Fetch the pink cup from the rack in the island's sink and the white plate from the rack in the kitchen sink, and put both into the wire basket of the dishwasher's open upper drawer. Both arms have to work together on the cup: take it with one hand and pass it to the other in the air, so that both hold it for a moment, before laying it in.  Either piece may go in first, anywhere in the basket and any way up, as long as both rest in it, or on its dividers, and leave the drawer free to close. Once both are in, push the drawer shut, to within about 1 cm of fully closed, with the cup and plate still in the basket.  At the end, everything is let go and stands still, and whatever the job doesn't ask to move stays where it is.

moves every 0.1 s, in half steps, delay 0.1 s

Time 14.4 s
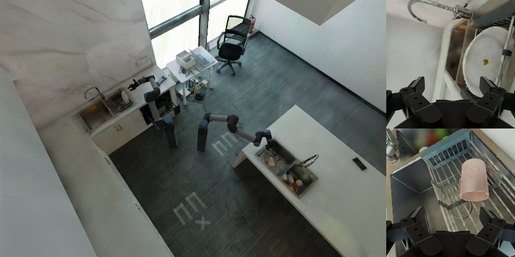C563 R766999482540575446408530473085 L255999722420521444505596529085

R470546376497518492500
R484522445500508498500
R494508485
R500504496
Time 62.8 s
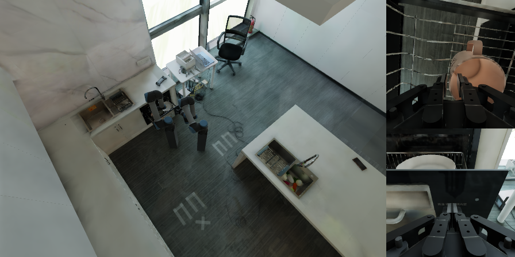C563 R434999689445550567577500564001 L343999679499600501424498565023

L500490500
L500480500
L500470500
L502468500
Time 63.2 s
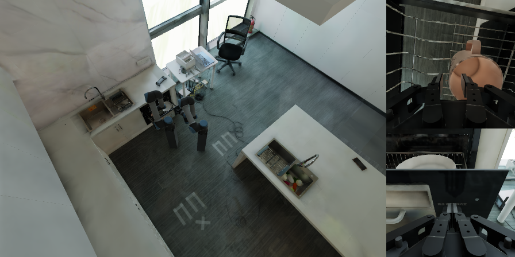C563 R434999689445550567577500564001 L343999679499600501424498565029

L502468498
L502470498
L500470498
L500470498
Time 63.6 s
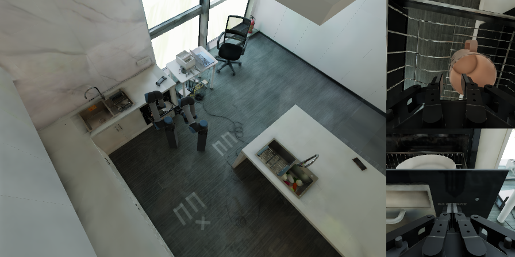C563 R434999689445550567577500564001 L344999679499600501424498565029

L500480498
L500492498
hold
hold
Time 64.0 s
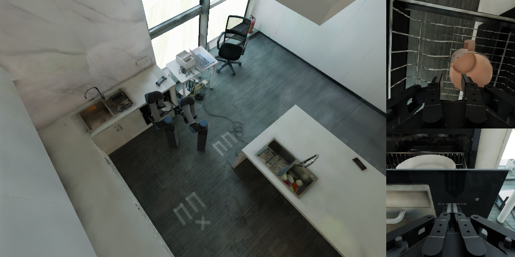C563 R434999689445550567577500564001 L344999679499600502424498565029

R491500509 L500488498
R484500518 L500478498
R479498526 L500470498
R479496526 L500470498
R479494528 L502468498
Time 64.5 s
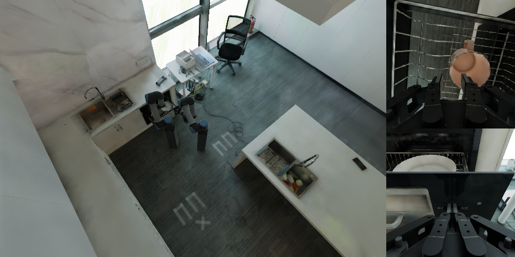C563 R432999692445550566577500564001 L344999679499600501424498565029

R477494529 L502468498
R477494529 L502470498
R477492529 L500470498
R484492520 L500478498
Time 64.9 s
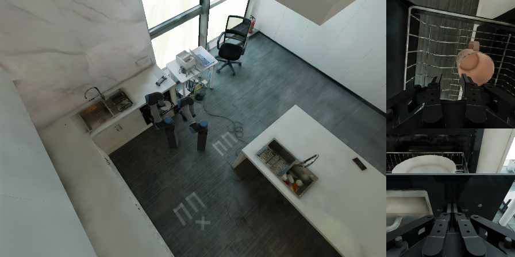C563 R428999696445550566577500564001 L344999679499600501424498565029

R484492522 L500478498
R483492524 L502476498
R477492529 L502470498
R477492529 L502470498
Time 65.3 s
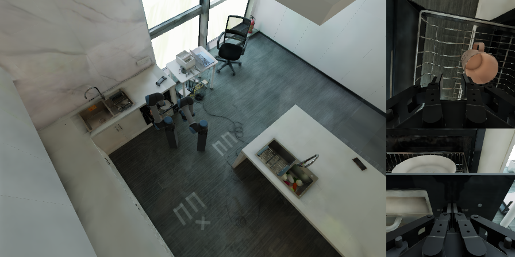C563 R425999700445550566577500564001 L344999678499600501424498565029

R477492529 L502470500
R477492529 L502470500
R477492529 L500470500
R477490529 L500470500
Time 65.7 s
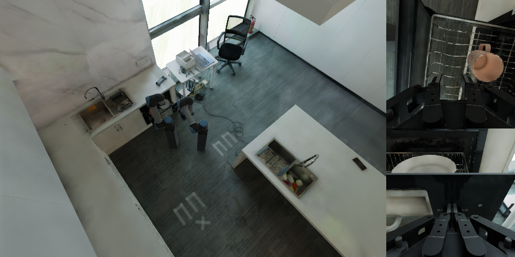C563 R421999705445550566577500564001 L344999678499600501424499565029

R482490522 L500476502
R482492522 L500476502
R481492524 L500474502
R477492529 L500468502
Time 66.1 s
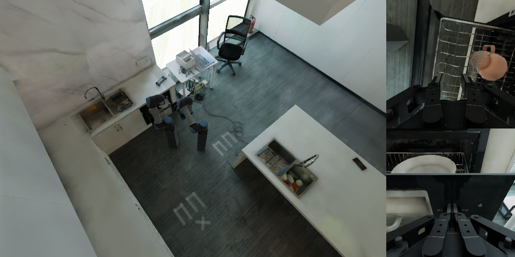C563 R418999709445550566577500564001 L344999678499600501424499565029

R479492528 L500468502
R479494528 L500468502
R479494526 L500468502
R477496527 L500468502
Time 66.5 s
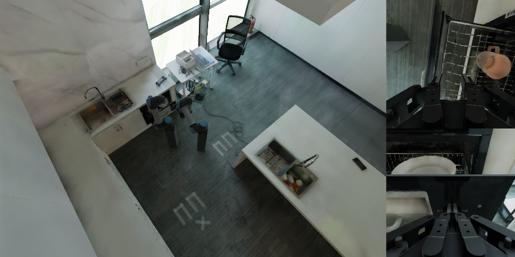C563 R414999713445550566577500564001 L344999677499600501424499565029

R479496526 L500468502
R484496520 L500476502
R484496520 L500488502
R482498522 L500496502
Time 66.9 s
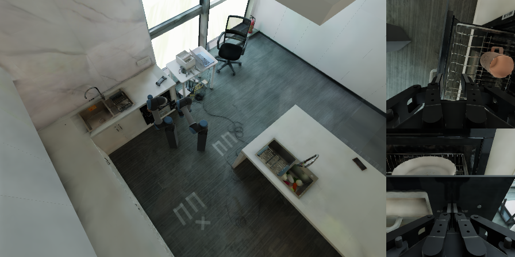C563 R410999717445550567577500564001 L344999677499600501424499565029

R479498526
R479498526
R479498526
R479498526
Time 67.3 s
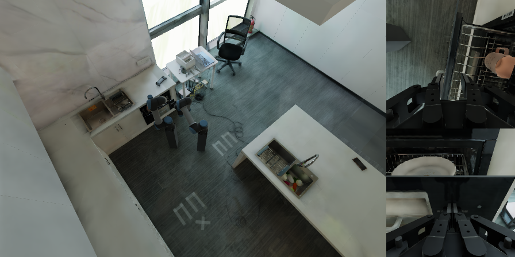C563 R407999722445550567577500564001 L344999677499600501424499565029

R479498526
R479498526
R484498520
R484498518
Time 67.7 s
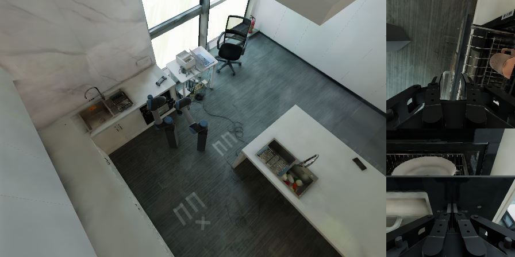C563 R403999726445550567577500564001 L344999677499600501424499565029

R482498520
R479500526
R479500526
R479500526
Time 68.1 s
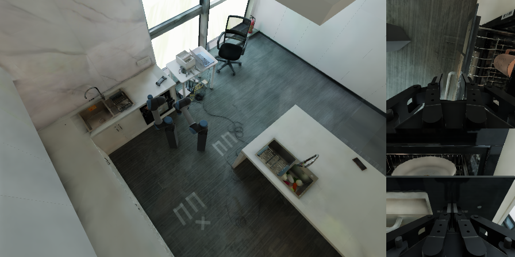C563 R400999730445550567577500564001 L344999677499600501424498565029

R479498524
R479498524
R479498524
R484498520
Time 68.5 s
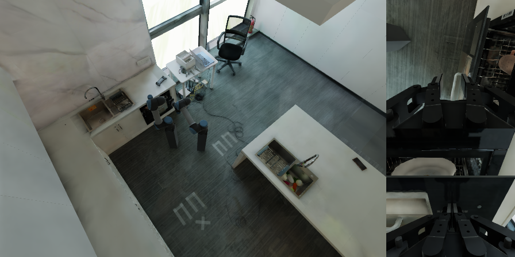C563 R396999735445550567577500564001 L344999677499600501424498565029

R484500520
R482500520
R479500526
R479500524
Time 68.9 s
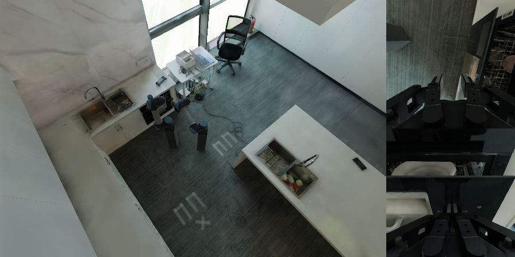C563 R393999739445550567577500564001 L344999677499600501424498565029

R479500526
R479500524
R481498524
R480498522
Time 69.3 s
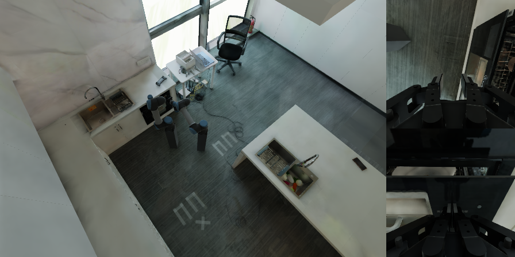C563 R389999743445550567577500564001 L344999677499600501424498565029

R484498520
R486500518
R488500515
R488500515
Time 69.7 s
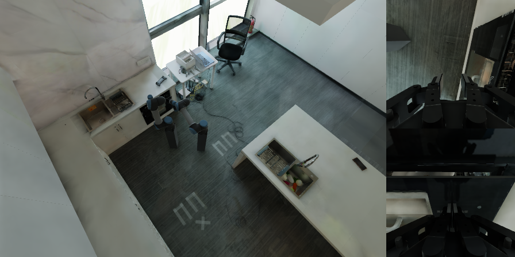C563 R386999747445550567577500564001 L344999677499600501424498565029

R488500515
R489500513
R489500511
R491500511
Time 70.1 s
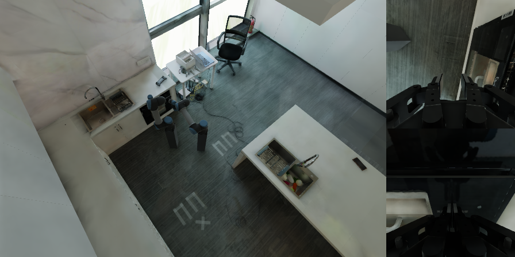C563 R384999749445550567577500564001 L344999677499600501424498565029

R491500511
R493500509
R495500507
R495500507
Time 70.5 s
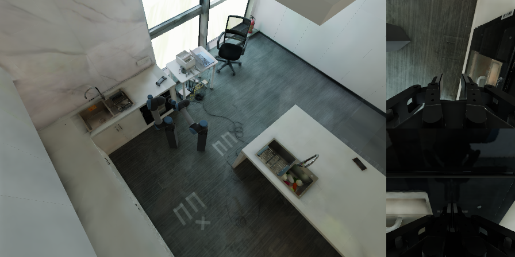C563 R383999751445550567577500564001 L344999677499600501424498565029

R495500507
R495500507
R496500504
R496500504
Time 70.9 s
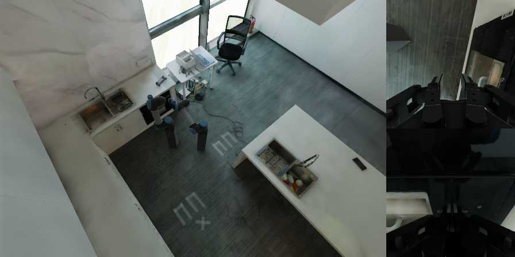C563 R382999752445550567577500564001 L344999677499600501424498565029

R496500504
R496500504
R496500504
R496500504
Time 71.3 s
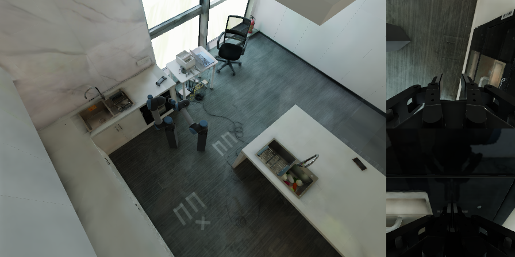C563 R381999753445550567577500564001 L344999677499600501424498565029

R494500505
R496500504
R496500504
R496500504
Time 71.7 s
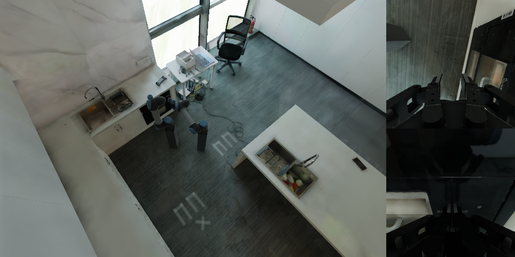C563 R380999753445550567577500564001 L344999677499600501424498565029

R496500504
R498500502
R498500502
hold
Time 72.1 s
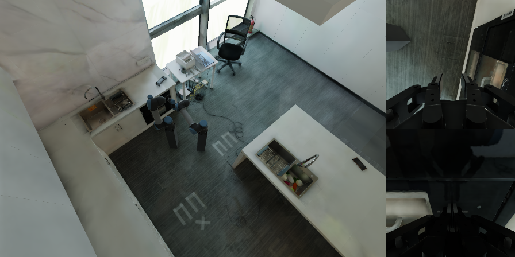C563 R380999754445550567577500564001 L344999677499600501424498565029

hold
hold
hold
R505492493500500500539
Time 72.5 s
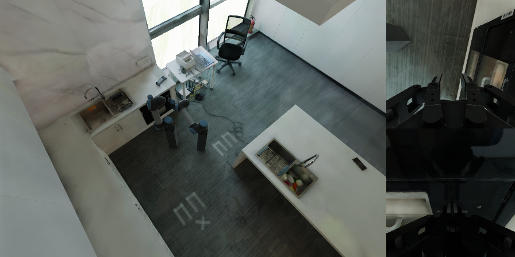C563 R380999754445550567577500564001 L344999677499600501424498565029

R511486487500500500539
R516480482500500500539
R516476484500500500526
R516472484500500500514
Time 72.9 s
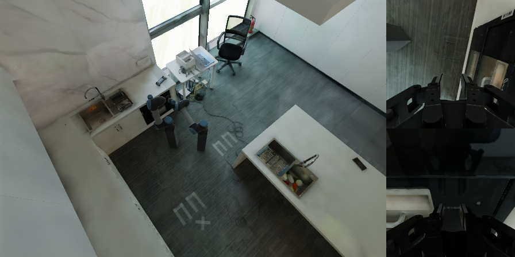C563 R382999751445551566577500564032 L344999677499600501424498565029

R517470486
R517470488
R517470488
R517470488
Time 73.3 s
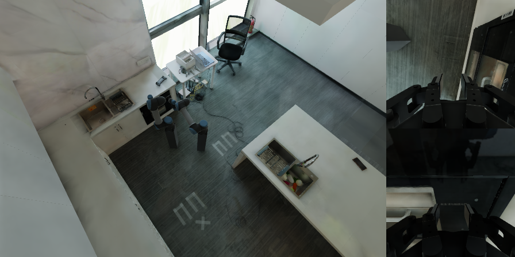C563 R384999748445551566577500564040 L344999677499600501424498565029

R519470488
R513478494
R508484501
R503488506
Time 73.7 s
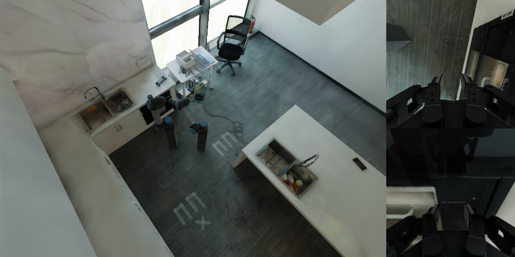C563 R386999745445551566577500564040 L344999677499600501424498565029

R503490506
R502492504
R502496502
hold
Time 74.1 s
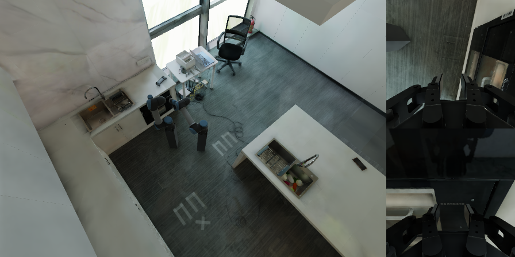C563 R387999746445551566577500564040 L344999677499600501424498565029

hold
hold
hold
hold
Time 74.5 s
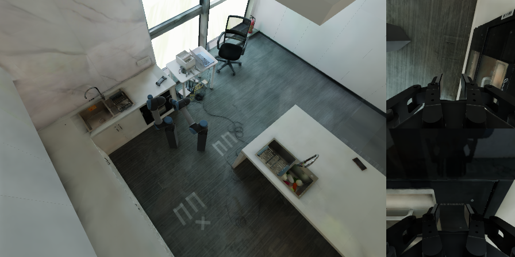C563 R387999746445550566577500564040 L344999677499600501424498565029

hold
hold
hold
hold
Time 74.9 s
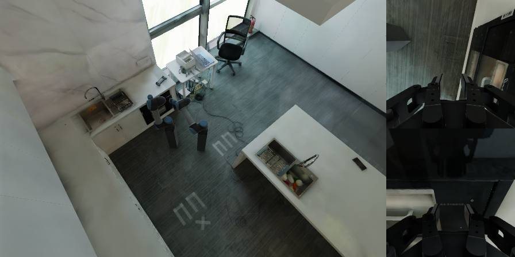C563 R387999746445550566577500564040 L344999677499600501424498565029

hold
hold
hold
hold
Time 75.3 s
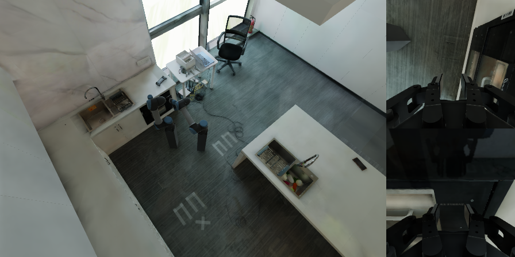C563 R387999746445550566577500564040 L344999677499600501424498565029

done
